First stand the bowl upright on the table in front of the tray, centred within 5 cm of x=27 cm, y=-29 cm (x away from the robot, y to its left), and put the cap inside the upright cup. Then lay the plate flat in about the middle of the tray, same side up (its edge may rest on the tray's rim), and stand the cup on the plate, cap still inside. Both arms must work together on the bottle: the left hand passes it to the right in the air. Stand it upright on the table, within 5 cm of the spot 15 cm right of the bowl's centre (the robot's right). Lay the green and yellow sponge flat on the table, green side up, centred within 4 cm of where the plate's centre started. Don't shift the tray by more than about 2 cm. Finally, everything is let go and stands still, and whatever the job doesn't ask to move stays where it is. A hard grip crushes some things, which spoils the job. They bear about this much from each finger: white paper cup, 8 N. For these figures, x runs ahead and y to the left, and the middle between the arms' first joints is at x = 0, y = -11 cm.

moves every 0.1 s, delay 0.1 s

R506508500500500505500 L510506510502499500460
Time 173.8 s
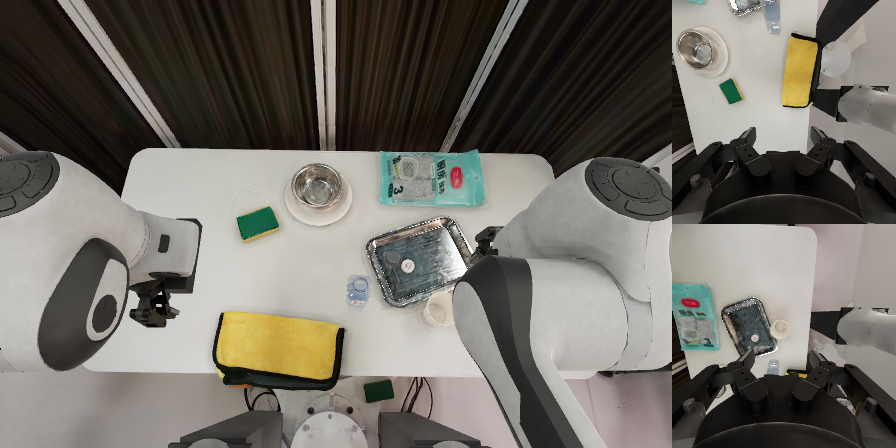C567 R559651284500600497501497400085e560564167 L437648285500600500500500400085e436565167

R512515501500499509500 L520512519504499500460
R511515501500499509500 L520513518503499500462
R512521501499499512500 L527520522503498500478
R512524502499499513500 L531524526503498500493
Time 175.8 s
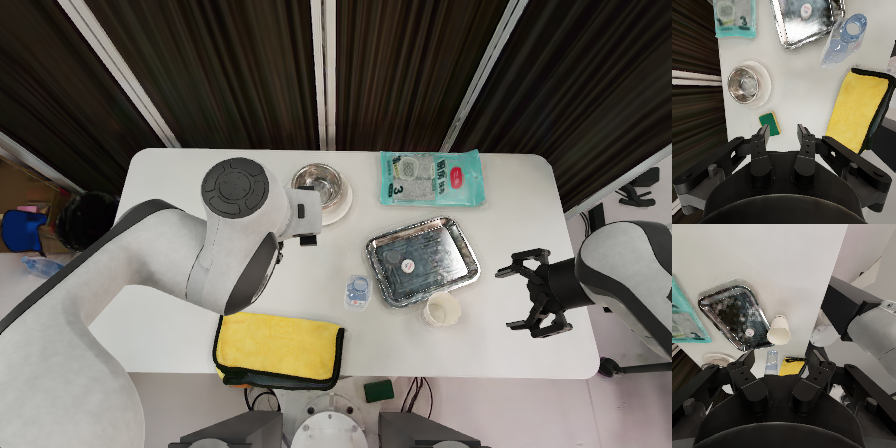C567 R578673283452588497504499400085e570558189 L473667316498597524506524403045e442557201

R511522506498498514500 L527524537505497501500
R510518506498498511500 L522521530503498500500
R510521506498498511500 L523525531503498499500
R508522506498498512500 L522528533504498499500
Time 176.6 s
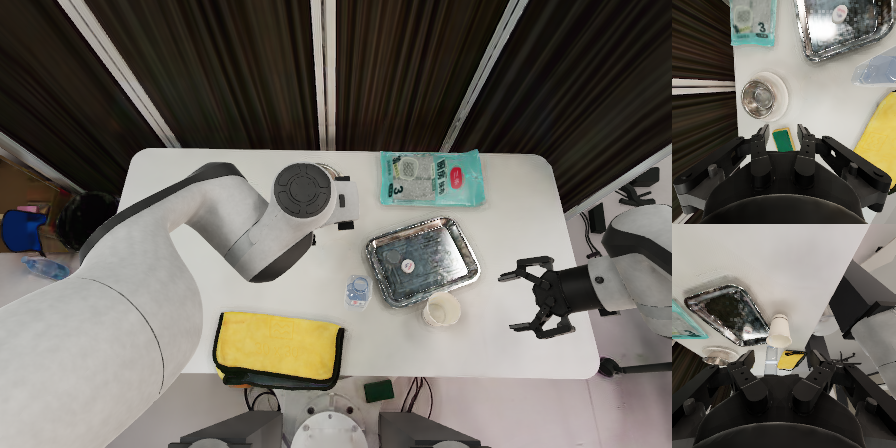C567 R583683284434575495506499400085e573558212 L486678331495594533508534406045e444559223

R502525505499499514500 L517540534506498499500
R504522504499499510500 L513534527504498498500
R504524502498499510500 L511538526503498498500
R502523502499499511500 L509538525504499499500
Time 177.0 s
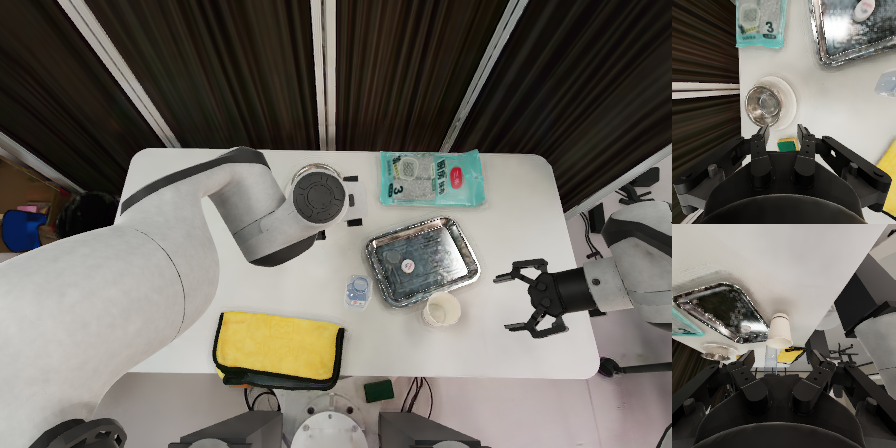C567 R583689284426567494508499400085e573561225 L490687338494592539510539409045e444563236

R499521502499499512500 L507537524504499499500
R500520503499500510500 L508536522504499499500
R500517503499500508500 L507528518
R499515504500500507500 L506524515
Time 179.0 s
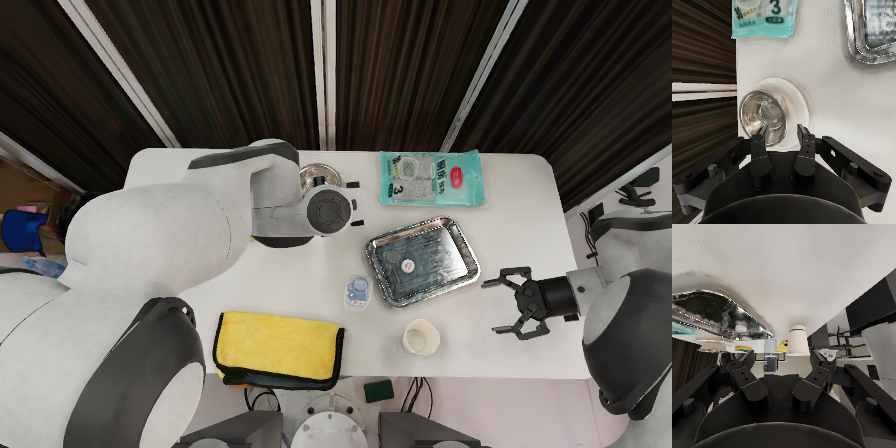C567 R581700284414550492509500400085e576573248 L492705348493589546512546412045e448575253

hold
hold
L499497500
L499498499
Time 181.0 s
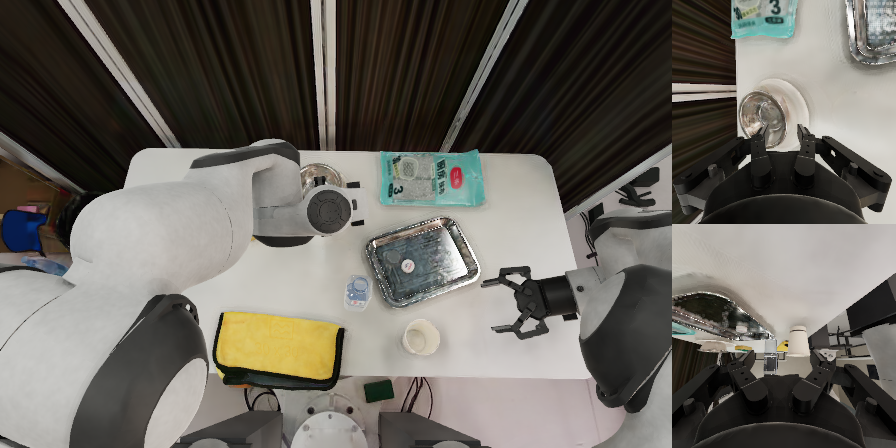C567 R581701285414550492509500400085e577573249 L492706349493589546512546412045e448575254

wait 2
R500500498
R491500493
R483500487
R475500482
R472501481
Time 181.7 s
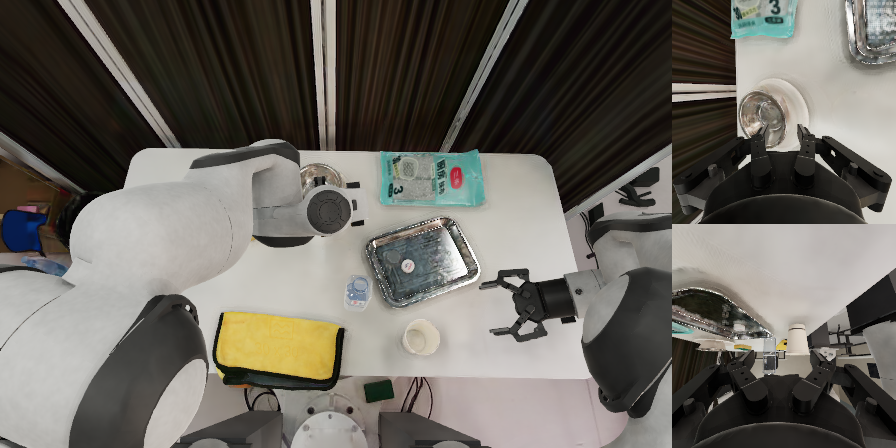C567 R579700283413548493508500400085e576572248 L492706349493589546512546412045e448575254

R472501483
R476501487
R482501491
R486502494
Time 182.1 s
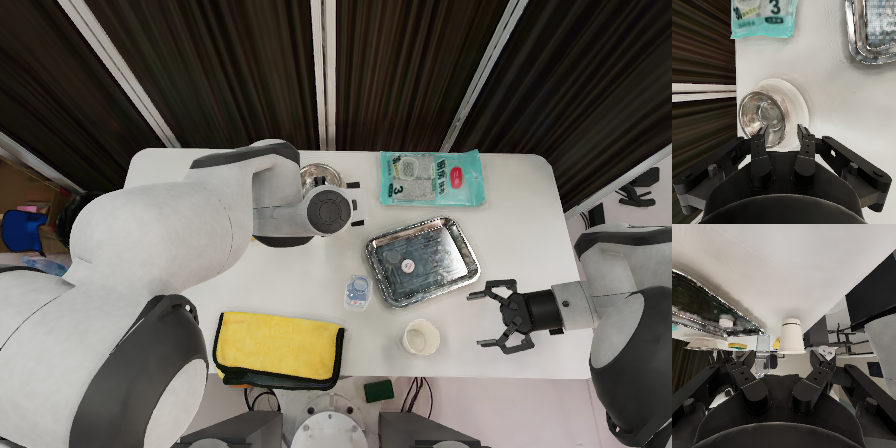C567 R571700277413548492509499400085e574569243 L492706349493589546512546412045e448575254

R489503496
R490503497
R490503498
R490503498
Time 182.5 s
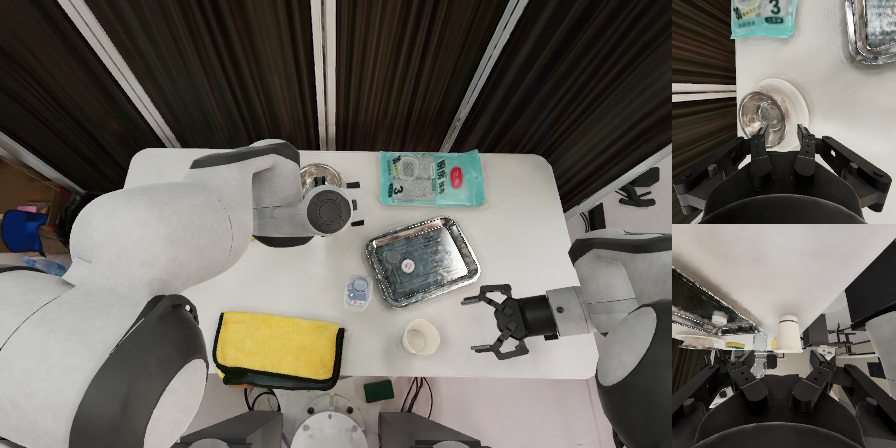C567 R568700275413548492509500400085e574567240 L492706349493589546512546412045e448575254

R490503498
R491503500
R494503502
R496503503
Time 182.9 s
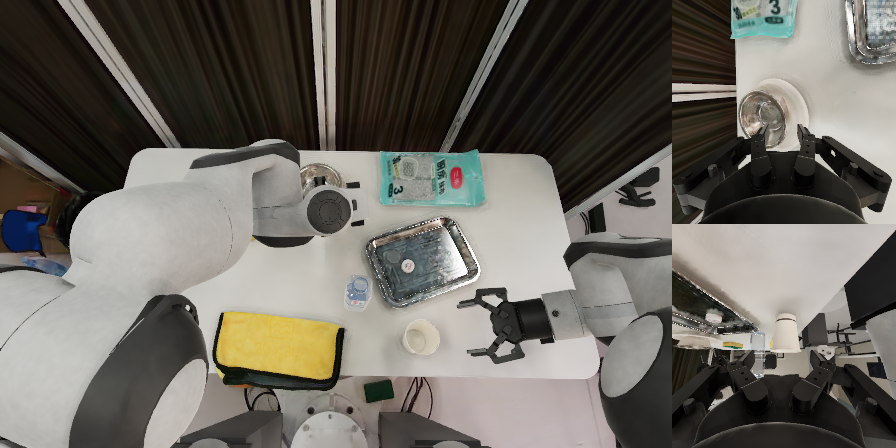C567 R566700273413548492509500400085e573566239 L492706349493589546512546412045e448575254

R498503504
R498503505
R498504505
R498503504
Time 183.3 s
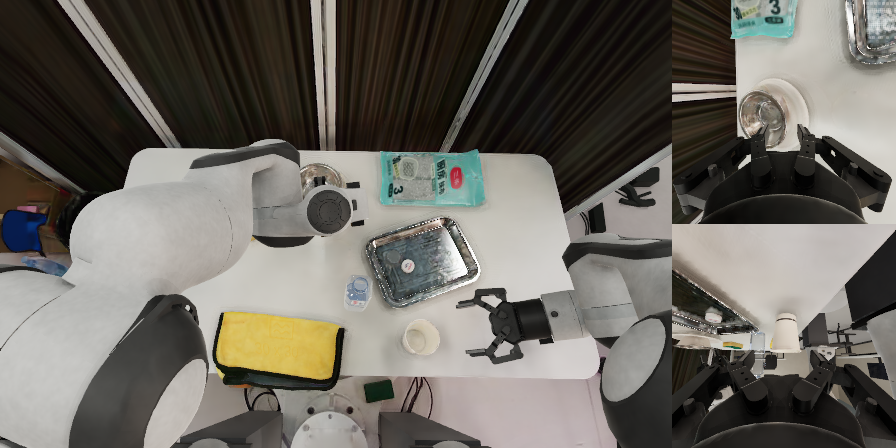C567 R565700273413549492509500400085e573566238 L492706349493589546512546412045e448575254

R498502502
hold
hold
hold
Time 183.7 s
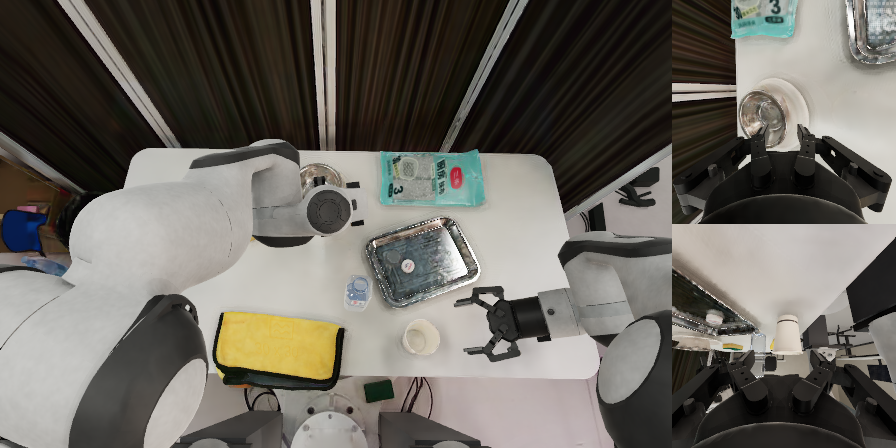C567 R565701274414550492509500400085e572566239 L492706349493589546512546412045e448575254

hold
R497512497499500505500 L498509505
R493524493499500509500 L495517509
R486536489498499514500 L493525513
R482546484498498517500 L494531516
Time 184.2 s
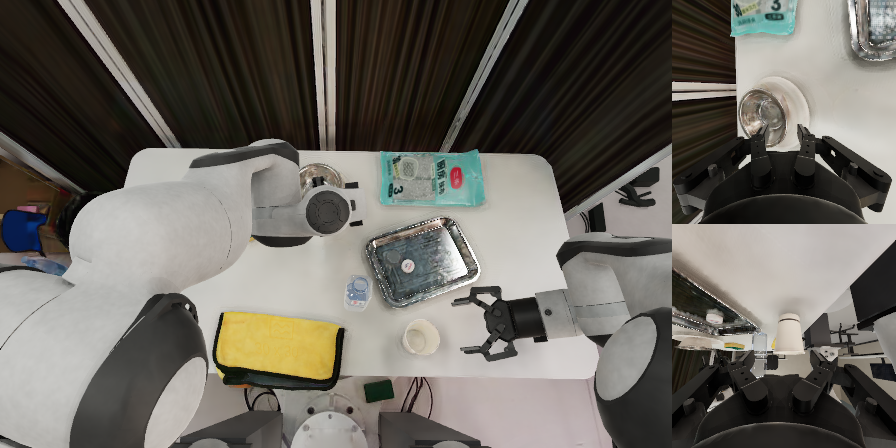C567 R562702274412547494507500400085e573568241 L491706349493588546512547412045e448576255

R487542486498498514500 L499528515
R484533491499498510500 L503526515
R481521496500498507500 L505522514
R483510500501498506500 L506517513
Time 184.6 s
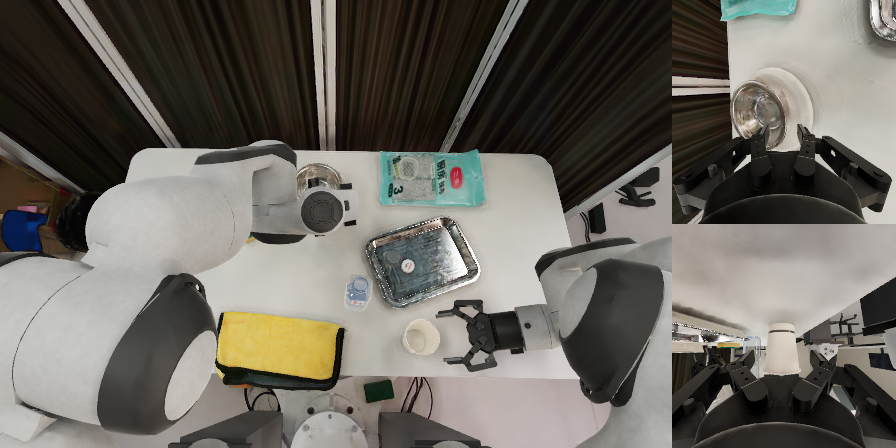C567 R556712270408538493507498400085e574576253 L488713352492589545512546412045e448579259

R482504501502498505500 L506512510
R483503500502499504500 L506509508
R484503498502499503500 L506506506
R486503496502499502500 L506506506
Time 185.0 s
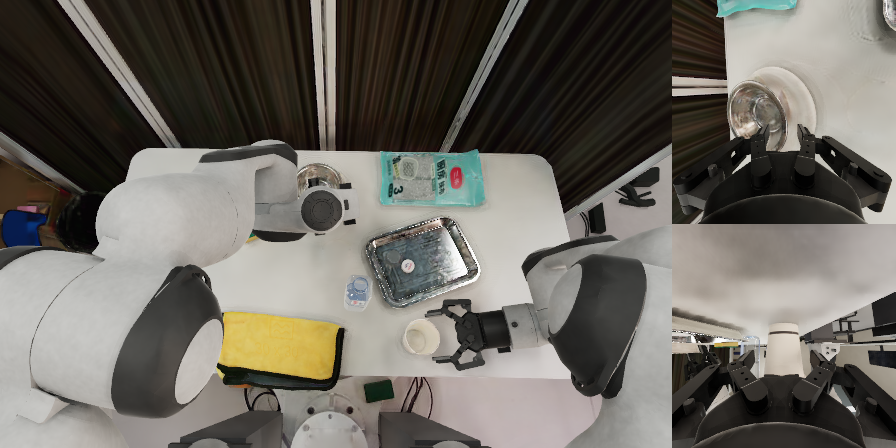C567 R550712271407535492508498400085e573577255 L488715353492589545513546412045e449581261

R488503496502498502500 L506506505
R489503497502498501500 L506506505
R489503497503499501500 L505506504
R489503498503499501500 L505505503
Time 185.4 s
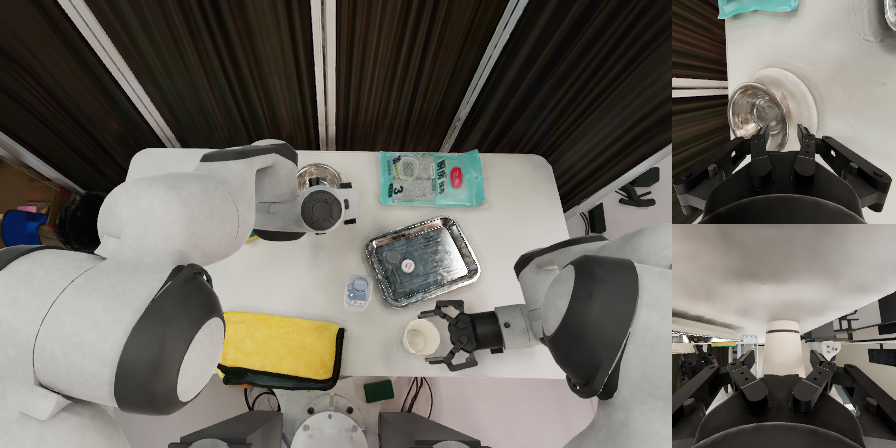C567 R547713270406534491508497400085e572577255 L489715354493589546512546412045e449582261

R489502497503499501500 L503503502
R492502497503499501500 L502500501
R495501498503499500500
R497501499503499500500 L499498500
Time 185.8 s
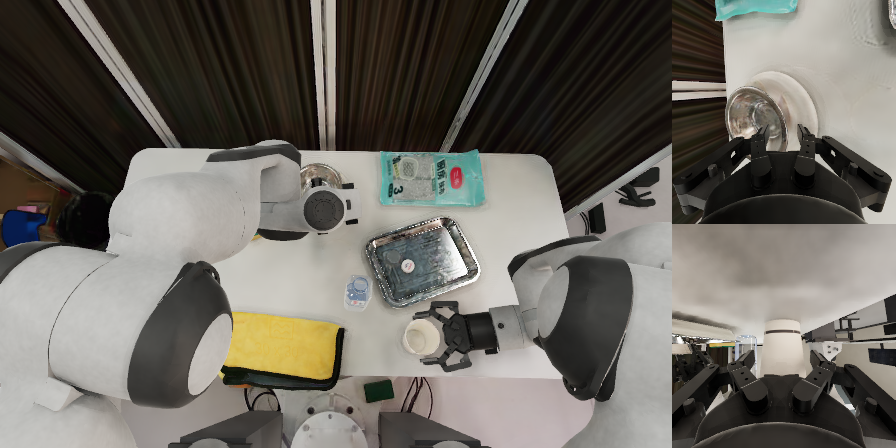C567 R544713270406534491508497400085e571577255 L490717354493589546512546412045e450583262

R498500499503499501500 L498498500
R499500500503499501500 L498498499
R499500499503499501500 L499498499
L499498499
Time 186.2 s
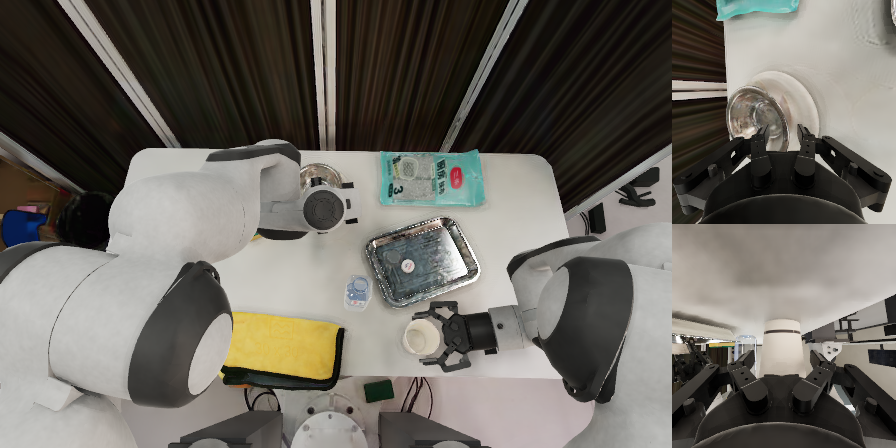C567 R544713270407535491508498400085e571577255 L490717355493589546512546412045e450583262

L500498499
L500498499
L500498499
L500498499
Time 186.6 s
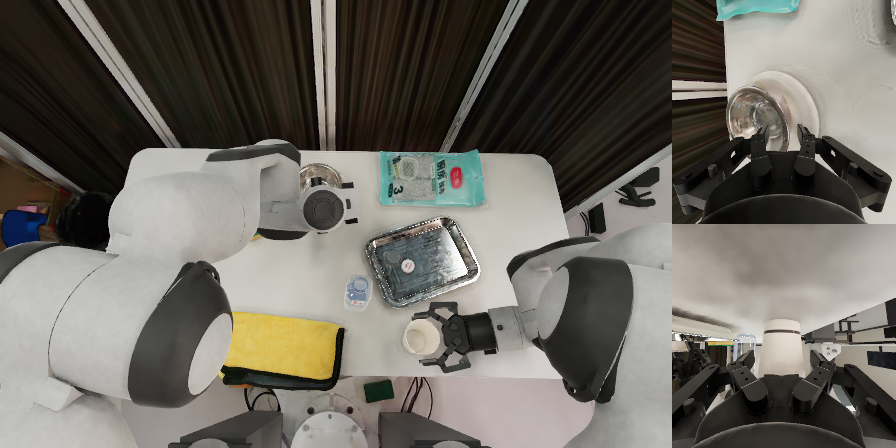C567 R544713269406534492509500400085e571577255 L490717355493589546512546412045e450583262

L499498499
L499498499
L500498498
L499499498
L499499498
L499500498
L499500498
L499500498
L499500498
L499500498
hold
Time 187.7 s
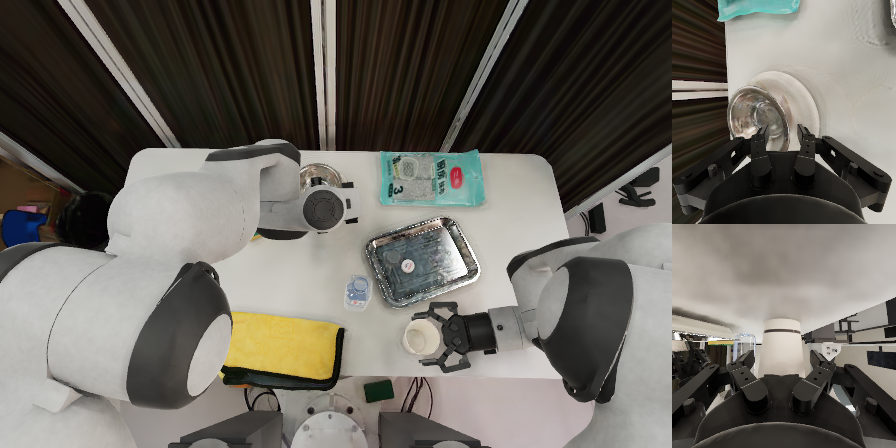C567 R543713269406534492509500400085e571577255 L490716355493589546512546412045e450583262

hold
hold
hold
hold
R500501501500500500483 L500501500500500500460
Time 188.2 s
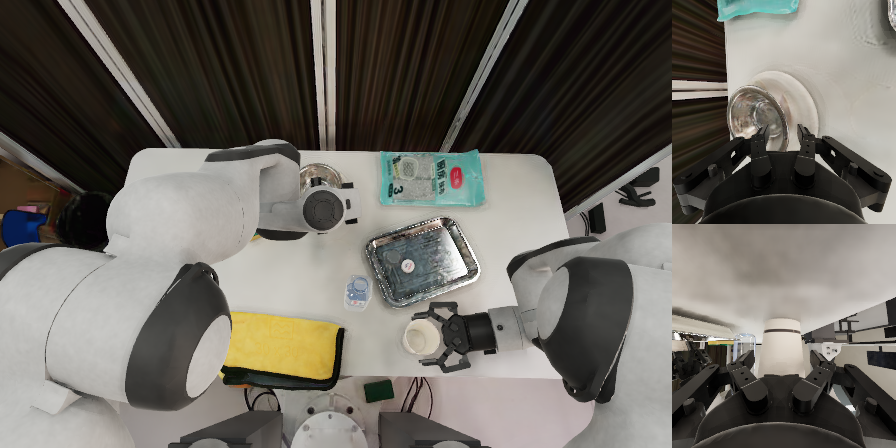C567 R543713269406534492509500400085e571577255 L490716354493589546512546412045e450583262

R500501501500500500483 L500501500500500500460
R500501500500500500484 L500501500500500500460
L500501500500500500473
L500501500500500500488
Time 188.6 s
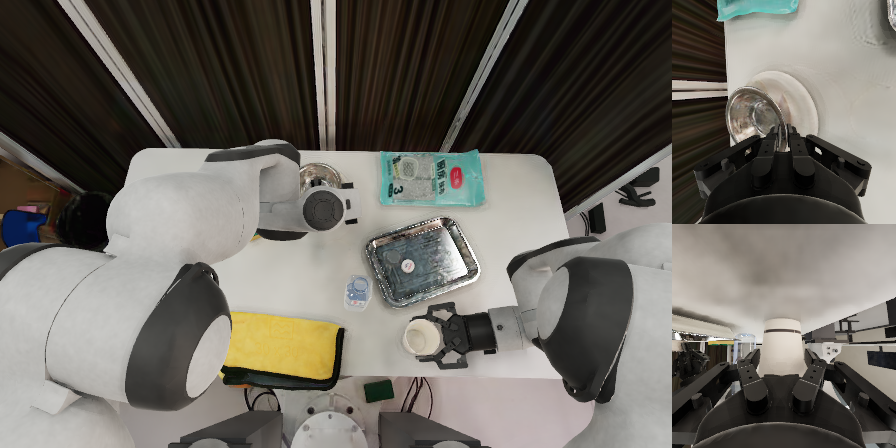C567 R543713269406534492509500400068e571577255 L490716354493589546512546412010e450583262

L500501500500500500490
L500501501500500500491
L500500502501500500491
hold
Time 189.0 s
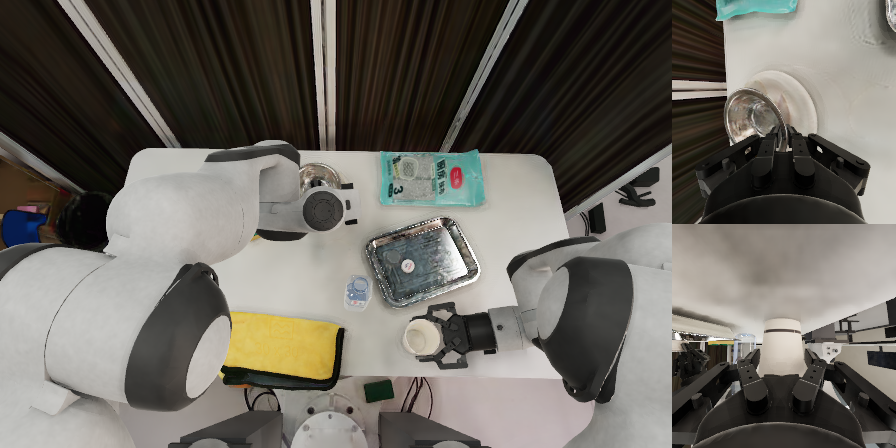C567 R543713269406534492509500400068e571577255 L489716354493589546512546412009e450583262

hold
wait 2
L500488502
L500475502
R500497501 L505461499
